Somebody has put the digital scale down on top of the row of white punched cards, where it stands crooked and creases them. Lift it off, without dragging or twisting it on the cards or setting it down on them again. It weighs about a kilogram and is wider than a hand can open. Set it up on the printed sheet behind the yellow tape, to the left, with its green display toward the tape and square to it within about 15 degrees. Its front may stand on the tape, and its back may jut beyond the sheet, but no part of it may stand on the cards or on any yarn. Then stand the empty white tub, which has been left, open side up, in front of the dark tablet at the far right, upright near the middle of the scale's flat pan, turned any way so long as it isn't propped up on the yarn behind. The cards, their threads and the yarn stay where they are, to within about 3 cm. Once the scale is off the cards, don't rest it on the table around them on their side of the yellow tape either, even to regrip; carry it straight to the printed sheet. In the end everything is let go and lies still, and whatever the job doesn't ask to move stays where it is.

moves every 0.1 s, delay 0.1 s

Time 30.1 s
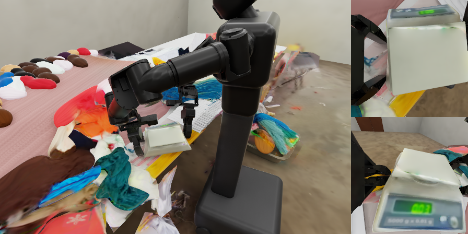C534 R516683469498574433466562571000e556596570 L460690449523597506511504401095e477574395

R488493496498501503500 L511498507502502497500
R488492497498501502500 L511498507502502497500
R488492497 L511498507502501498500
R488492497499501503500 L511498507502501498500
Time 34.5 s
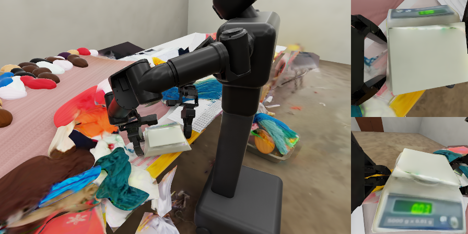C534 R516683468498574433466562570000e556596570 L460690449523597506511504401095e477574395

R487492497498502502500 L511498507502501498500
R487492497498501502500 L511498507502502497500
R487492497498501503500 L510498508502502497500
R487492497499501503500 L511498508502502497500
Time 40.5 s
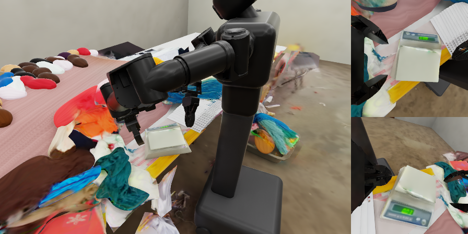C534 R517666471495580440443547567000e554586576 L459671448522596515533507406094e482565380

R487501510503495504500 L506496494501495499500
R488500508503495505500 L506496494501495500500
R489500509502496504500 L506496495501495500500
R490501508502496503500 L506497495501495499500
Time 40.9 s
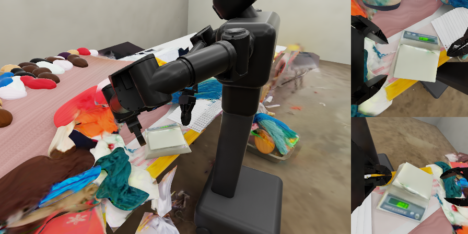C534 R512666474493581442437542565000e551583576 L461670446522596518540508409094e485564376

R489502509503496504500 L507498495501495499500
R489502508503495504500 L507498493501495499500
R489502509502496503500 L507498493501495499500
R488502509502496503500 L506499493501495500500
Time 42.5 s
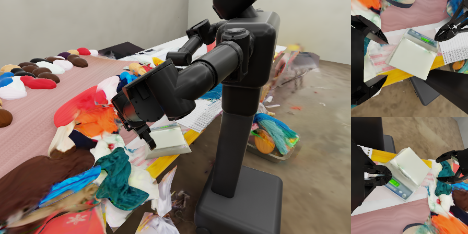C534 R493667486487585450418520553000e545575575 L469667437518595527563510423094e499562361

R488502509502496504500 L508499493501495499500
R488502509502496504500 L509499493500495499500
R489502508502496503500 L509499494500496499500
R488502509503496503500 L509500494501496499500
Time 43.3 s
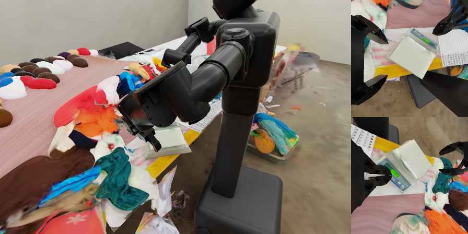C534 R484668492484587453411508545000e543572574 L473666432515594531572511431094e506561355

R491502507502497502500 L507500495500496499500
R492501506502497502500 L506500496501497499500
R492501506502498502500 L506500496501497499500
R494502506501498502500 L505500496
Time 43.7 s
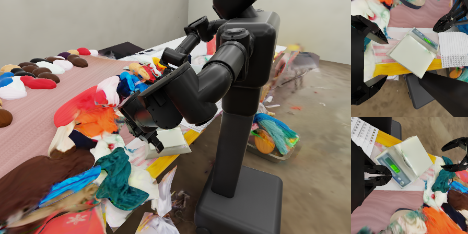C534 R480668494482587454409504542000e542571573 L475666430514593533575511435094e509561353

R495502505501498502500 L505500496500498500500
R496502505502498501500 L505500497500497500500
R496501505502498501500 L505500497
R497501503 L504500498
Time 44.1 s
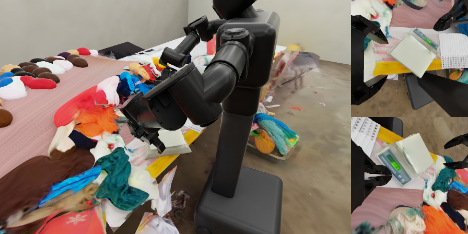C534 R478668496481587455408501539000e542570573 L476666429513593533578511438094e512560352

R498501503500499501500 L504500498500499499500
R498501503501498501500 L504500498
R498502504 L504501498501498499500
R497501504 L504501498
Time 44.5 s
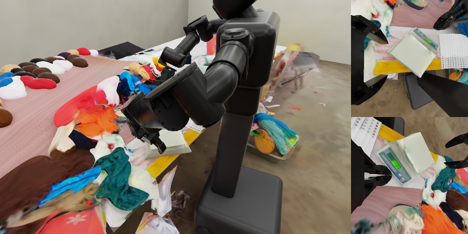C534 R477668497481587455407499538000e541570573 L477666428513593534579511439094e513560351

R497501503501499501500 L504500498
R497501503 L504500498500499500500
R498502503501498501500 L504500498
R497501503 L503500498500498499500
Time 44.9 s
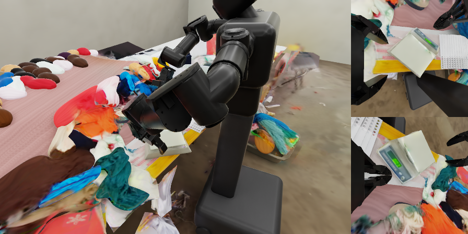C534 R475668498480588456407497537000e541570573 L478665427513593535580511441094e514560350

R498501503501499501500 L503500498
R497501503 L503500498
R498501503501499501500 L504501498500499500500
R498501503 L504501498
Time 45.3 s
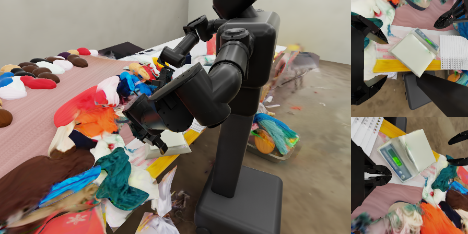C534 R474668498479588456407496535000e541570572 L478665427512593535581511442094e515560350

R500501502 L503501499
R500501501
hold
hold
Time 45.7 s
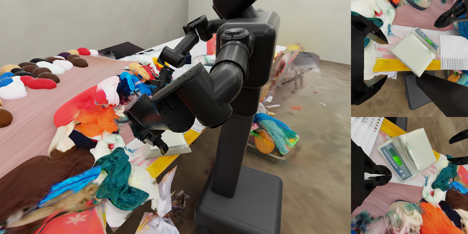C534 R473668499479588457406495535000e541570572 L479665426512593535581511443094e516560350

R501501501
R501501501
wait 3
R503505502501496501500 L497502498500493498460
R506510503503492502500 L493505496500487497460
R509513505504492502500 L492507495499486497460
R508512503503492501500 L492507495498486497460
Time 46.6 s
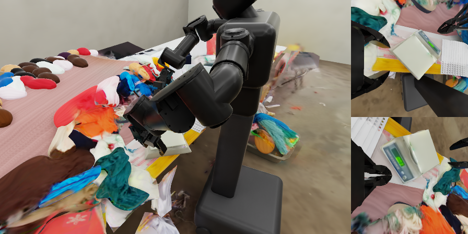C534 R475671500481588458404492528000e541570572 L477667426511593536588508453066e516560350

R506512501502495500500 L496509498499492498460
R502513500 L499512500500498499460
R502515499 L501515499500500500465
R502516499 L501516498500500500479
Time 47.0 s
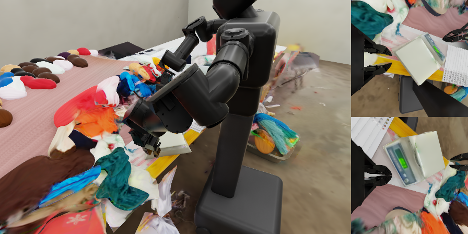C534 R476676500482589459403491522000e540571571 L476671425509593536592506461015e514560351

R502512499 L502511498500500499493
R502511498 L501511501
R502512498 L499513504
R502514497 L500515504
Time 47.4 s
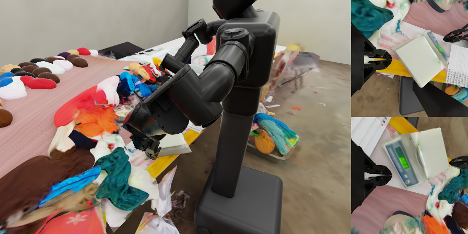C534 R477680500482589459403491522000e540574570 L476676425509593536592506461000e511561352

R502514497 L500514503
R502510498 L501510502
R503506494 L499506507
R504503489 L497504511
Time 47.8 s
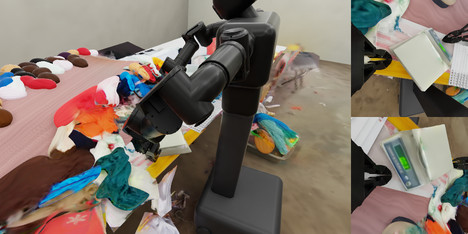C534 R477684499483589459403491522000e540577568 L476681427509593536592506461000e507563355

R504502490 L497502509
R504499490498500500500 L496499507501500501500
R504498489497499499500 L495496509502500502500
R509497490498502498500 L490495512503502502500
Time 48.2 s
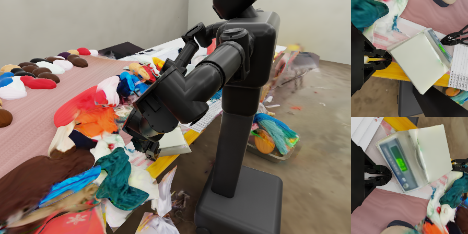C534 R478685497483589459403491522000e539578567 L475682429509593536592505461000e504563357

R512496490499504497500 L486494514503504503500
R516495488499505496500 L482493517503504503500
R513495487498503497500 L484492516503503503500
R515495486498504497500 L483493517504504503500
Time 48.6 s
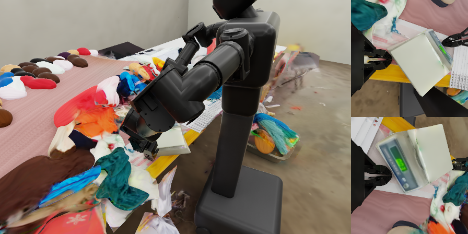C534 R481685497482591461404493529000e540578568 L472682430510593535591506459000e502564358

R518495486498506496500 L484493519504506502500
R521494484498507495500e507509503 L483494519503507502500
R520494483497506496500e507510502 L485494519503506502500
R519494482497507496500 L486494520503506502500
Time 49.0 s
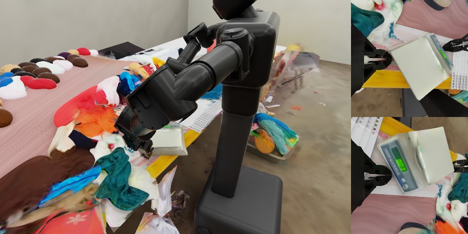C534 R485684498482592465408496539000e542579570 L467682433510593536588508453000e498565362

R519494482497507496500 L486494521503507501500
R518494481497507496500 L486494522503507501500
R517494482497506497500 L486493522503506502500
R513495483497503498500 L491493520504505502500
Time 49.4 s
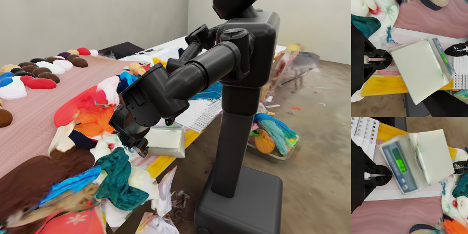C534 R490683497482593469413500550000e544581570 L463683436512593535584509447000e494566366

R512495483497503498500 L494493520504505501500
R512495482497504498500 L495494519503505500500
R512495481496504498500 L496494519503505500500
R512495482496503497500 L497494519503505500500
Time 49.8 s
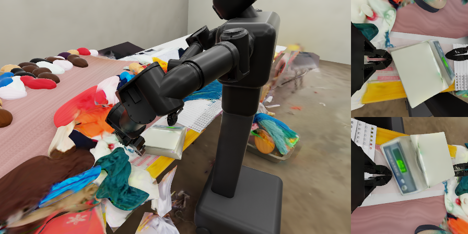C534 R493683496481594471417501556000e545583571 L459683439512593534582510443000e491566369

R512495483496503497500 L498494519504504500500
R511496482497502498500 L499494519504504500500
R509496483497502499500 L500495517503504500500
R509496484497502499500 L500494518503504500500
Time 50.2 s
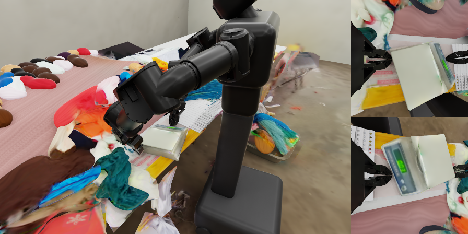C534 R496683495481594472421503561000e546585571 L457683441513593534580511441000e489567371

R509496484496501498500 L501494517503504500500
R508496485496501498500 L502494517504504499500
R508496485497501498500 L503494517504504499500
R507495485497501499500 L503495517503503499500
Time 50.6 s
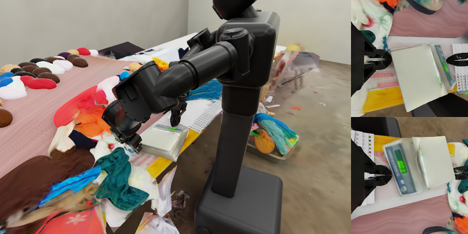C534 R498683494482594472423504564000e547586570 L456683442513593534578512439000e488567373

R507495484497501499500 L503495516503503499500
R507495484497502499500 L504495516503504499500
R507495484497502499500 L504495516503504499500
R506495484496501499500 L504495516503504499500
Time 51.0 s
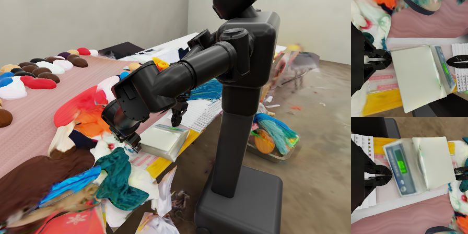C534 R499683493482594473425505566000e548587570 L455683444513593534577512437000e487568374

R506495484496501499500 L504495516503504499500
R506495485496502499500 L504495517503504499500
R506495485497502499500 L504495516503504499500
R505495486497501499500 L505495515503503499500
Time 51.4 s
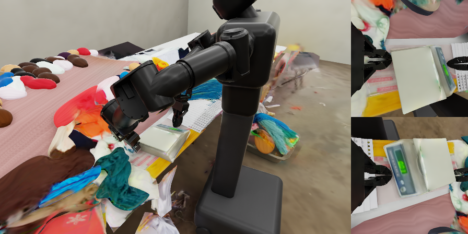C534 R501683492482594473428506569000e549589570 L454683445514593534575512435000e486568376

R503495486497499500500 L506495513503502499500
R502495487497499500500 L507495512503502498500
R502495487497499500500 L507495512503502498500
R502495487497499500500 L507495512503502499500
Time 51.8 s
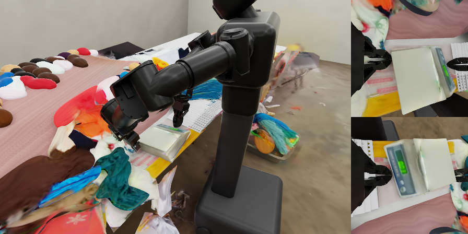C534 R501683492482595473428506569000e549589570 L453683446514593534575512435000e485568376

R502495487497499500500 L507495512503502499500
R502495487497499500500 L507495512503502499500
R502495487497499500500 L507495512503502498500
R502495487497499500500 L507495512503502498500
R502495487497499500500 L507495512503502498500
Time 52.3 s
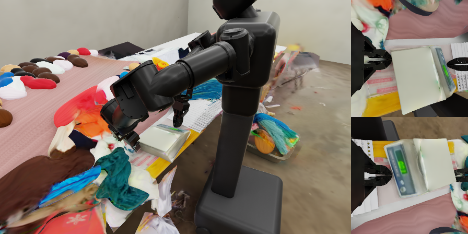C534 R501683492482595473428506569000e549589570 L453683446514593534575512435000e485568376

R502495487497499500500 L507495512503502499500
R502495487497499500500 L507495512503502499500
R502495487497499500500 L507495512503502499500
R502495487497499500500 L507495512503502498500
R502495487497499500500 L507495512503502498500
R506495484496503499500 L504496517503504499500
R510495481496507498500 L502497523503507499500
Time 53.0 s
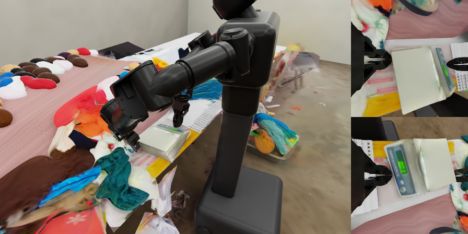C534 R501683492482595473429506570000e549589570 L453683446514593534575512434000e485568377

R511495481496507498500 L502497524503507499500
R500500500500500500500 L500500500500500500500
R500500500500500500500 L500500500500500500500
L500501506
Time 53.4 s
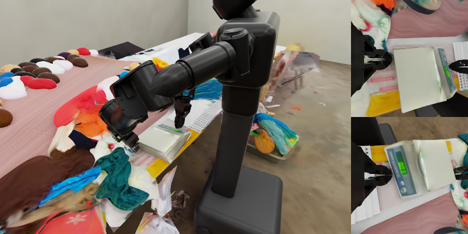C534 R503682490481594473433508574000e550591569 L453683444515593533574511434000e485568376

R503500497 L498500501
R500499498
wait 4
R501502500 L500496501
R502505500 L500493502
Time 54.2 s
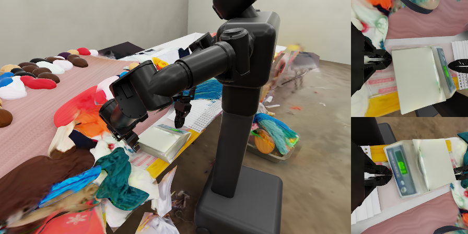C534 R503682490481594473434508575000e550592569 L453683445515593532573511433000e485568378

R500503497 L501494506
R497500494499500500500 L503496509502501500500
R501498494498501500500 L505497513502502500500
R506497494498503500500 L505496518503503500500
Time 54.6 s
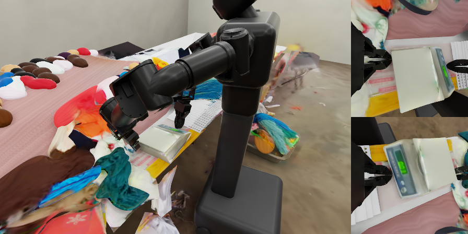C534 R503683490481595473434508575000e550592569 L453682445515594532573511433000e485568377

R510497494498504500500 L506495523503504500500
R509497494498502499500 L508495522503505499500
R509496493498503499500 L509497520502505498500
R511496491498505499500 L509498522502507498500
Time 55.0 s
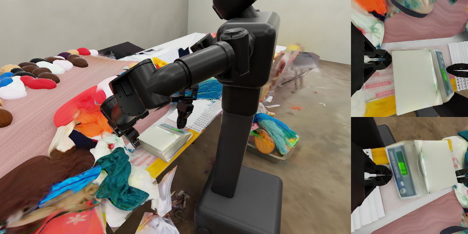C534 R507683489481595474438509578000e553593570 L453682450515593533571513431000e483568380

R512496489497506499500 L509498523503507499500
R508496490497505499500 L510499517502506499500
R505495488497505499500 L510501516502506498500
R504494486497507500500 L509501519502508498500
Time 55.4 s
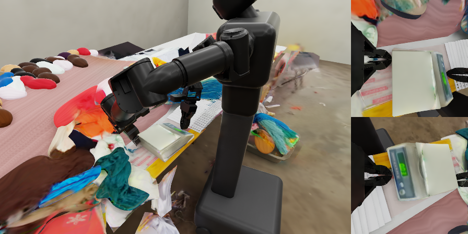C534 R511683488481595474444511582000e556596571 L453682456516593533567514427000e481569384

R504494483497508500500 L508501521502509498500
R502494485497505500500 L509500517501507498500
R501494484497505500500 L510500517501506498500
R500500500500500500500 L500500500500500500500
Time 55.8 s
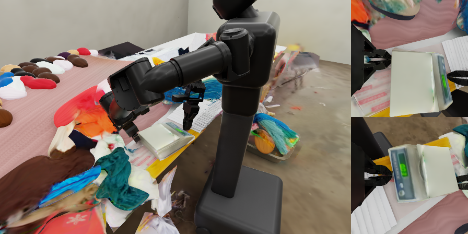C534 R514682485481595475451513586000e558598570 L452682461519593531561514422000e479570389

R500500500500500500500 L500500500500500500500
R495500503
R496500503 L501500502
R496500504
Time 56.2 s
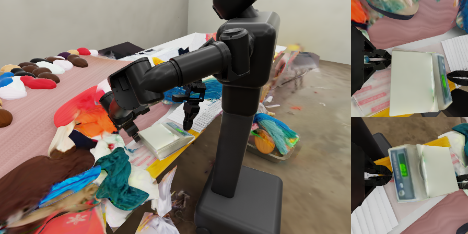C534 R514682485481595475452514587000e559599570 L452682461519593531560514421000e479570389

R498500502
R498500502
R498502502 L501501501
R498504502 L501501501
R495502500 L506501503500501499500
R491499499500501502500 L510501505501501498500
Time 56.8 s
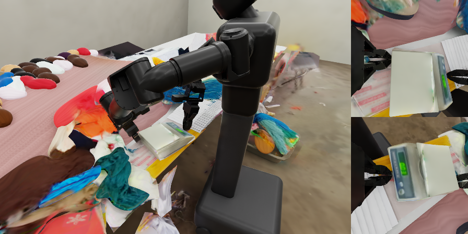C534 R514683486481595475452513587000e559598570 L452682461519593531560514421000e479570390

R490496498 L510500506
R489495498499501503500 L510498506
R490493496499502503500 L509497508502503498500
R490492494498503503500 L509496510502504498500
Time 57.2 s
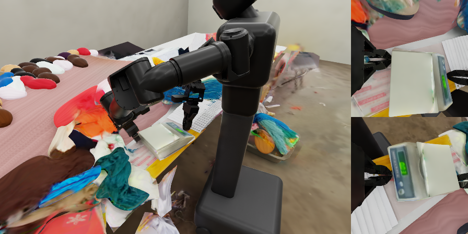C534 R514683486481595475452513587000e558599570 L452682461519593531561514422000e479570390

R491492492498504502500 L509496512502504498500
R491491491498505502500 L509496512502504499500
R491491490498505503500 L508497513502505499500
R491492489498505503500 L508498513502506498500
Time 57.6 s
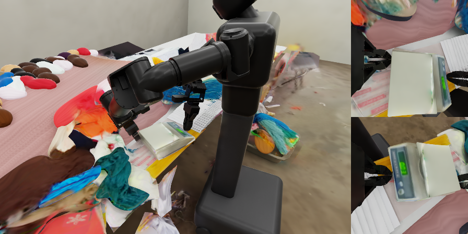C534 R515683484481595475456514589000e559600569 L452682463519593531558514420000e478571391

R490492489498506502500 L508499514502506498500
R490492490497506502500 L509500512501505498500
R489493491497506503500 L509500512501505498500
R489493492498506503500 L510499512501506498500
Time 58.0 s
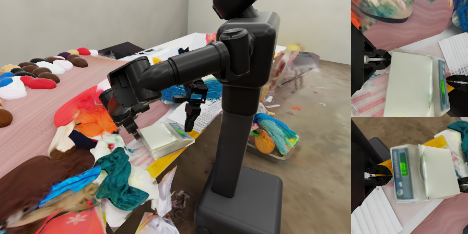C534 R516682481481595474461517591000e560602568 L452682466521593530554514417000e477571395

R489493492499506503500 L510500511501506498500
R489493491498506503500 L510500511502506498500
R488493491497507502500 L511500511502506498500
R488493493498507502500 L511501511501505498500
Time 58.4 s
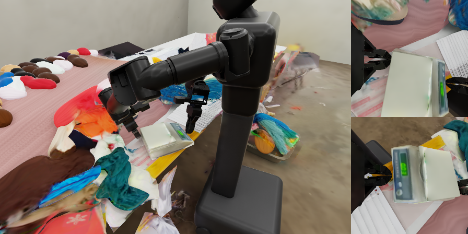C534 R517682477480594474467519592000e562604567 L452682469523593529549515414000e476572398

R488493493498506503500 L511501512501505499500
R488493493498506503500 L512500511501506498500
R487493494498506503500 L512500511501506498500
R487493494498507503500 L511500511501506498500
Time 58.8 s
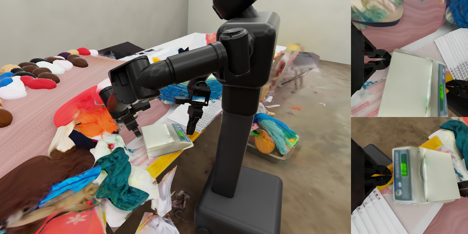C534 R518682475479594473472521594000e563606565 L453682472523593528546515412000e476573401

R487493494498507503500 L512501510501506498500
R487494493498507503500 L512501509501505498500
R486494493498506503500 L512501509501505498500
R486493493498506503500 L512501510501506498500
